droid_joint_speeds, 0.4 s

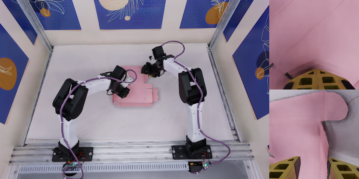R joints 18 128 97 -34 -21 29, 480 -90 39, 26 47 -84, -4 -87 -50, 35. L joints -33 114 73 -28 13 8, 348 40 15, 17 -36 -92, -68 -72 15, 0. Camera -179 -11 955, 51 -1 -86, -2 -100 0

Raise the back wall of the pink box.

[-0.02, 0.00, -0.08, 0.10, -0.01, -0.04, 0.82, 0.00, 0.00, 0.00, 0.00, 0.00, 0.00, 1.00]
